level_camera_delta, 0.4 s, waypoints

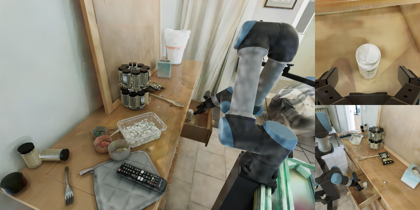R 326 632 944, -60 74 30, 44 0 90, 84. Camera 806, 3 54 84, 100 -6 0

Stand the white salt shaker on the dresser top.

R486520507500500500493
